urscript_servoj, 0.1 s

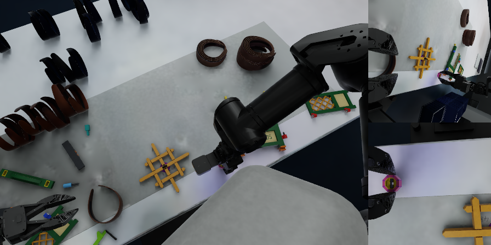R joints -96 -39 132 -126 -74 56 -8, 255 -187 27, 0 -1 -100, 100 -2 0, 31. L joints -3 68 -21 -79 45 -9 -83, 333 313 159, -4 -91 -41, -97 -6 23, 34. Camera 165 21 872, 34 -17 -93, -44 -90 0
servoj([-1.6771, -0.6721, 2.3095, -2.1959, -1.2999, 0.9698, -0.1454]) # right
rq_move(168) # right
servoj([-0.0465, 1.1788, -0.3660, -1.3738, 0.7774, -0.1649, -1.4571]) # left
rq_move(161) # left

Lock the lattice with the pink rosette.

servoj([-1.6704, -0.6708, 2.2602, -2.1811, -1.3963, 0.9857, -0.2052]) # right
rq_move(255) # right
rq_move(160) # left
